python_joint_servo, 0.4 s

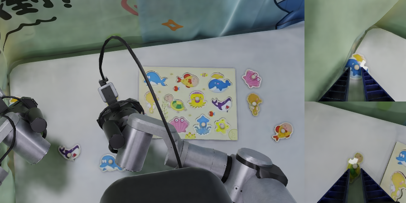R joints -37 -10 53 -90 -1 71 -42, 404 55 39, 58 21 -79, 34 -94 0, 26. L joints -26 51 -41 -99 12 70 8, 443 346 42, 54 31 -78, 50 -87 0, 26. Camera 123 -13 1134, 24 -4 -97, -15 -99 0
right.servo_j([-0.640, -0.169, 0.934, -1.574, -0.011, 1.240, -0.736])
right.gripper.move(0.026)
left.servo_j([-0.456, 0.891, -0.713, -1.726, 0.214, 1.226, 0.136])
left.gripper.move(0.026)

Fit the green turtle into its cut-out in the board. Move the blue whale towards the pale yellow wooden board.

right.servo_j([-0.703, -0.177, 1.001, -1.456, -0.043, 1.153, -0.658])
left.servo_j([-0.460, 0.843, -0.736, -1.631, 0.178, 1.164, 0.132])
